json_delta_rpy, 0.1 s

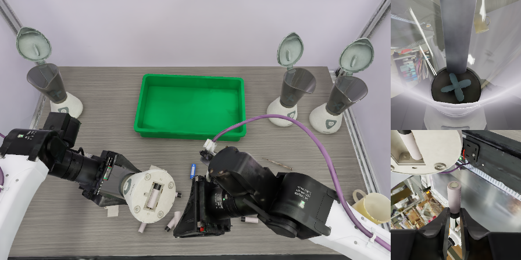R 102 28 285, 4 73 -68, 3 -69 -73, 13. L 202 142 244, -5 -72 -69, 90 -33 28, 61. Camera -3 7 850, 50 -1 -86, -1 -100 1

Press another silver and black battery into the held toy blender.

{"right": {"position": {"x": 1.4, "y": 1.0, "z": 6.2}, "rotation": {"roll": 1.5, "pitch": 0.1, "yaw": -0.7}, "grip": 0.00}, "left": {"grip": 0.23}}
